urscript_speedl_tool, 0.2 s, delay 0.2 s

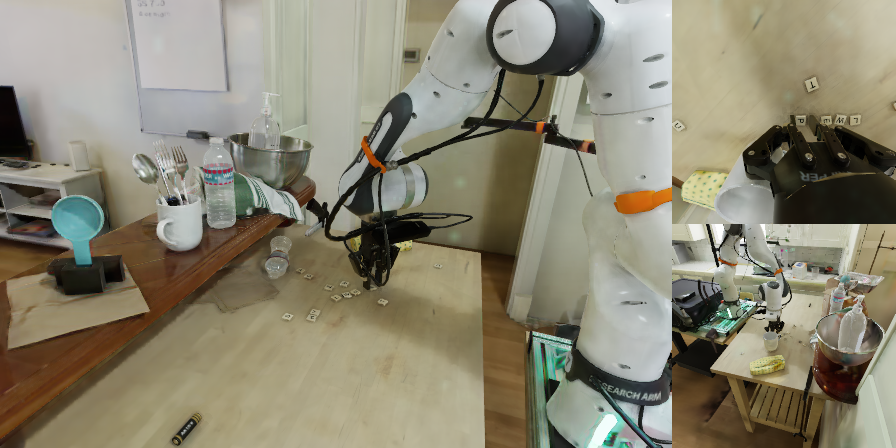R 110 498 874, 1 100 -1, -86 0 -50, 31. Camera 517, 1 37 93, 100 -4 0

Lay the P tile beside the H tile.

speedl(in_tool([0.001, 0.000, 0.002, 0.01, 0.00, 0.01]), a=5)
rq_move(166)
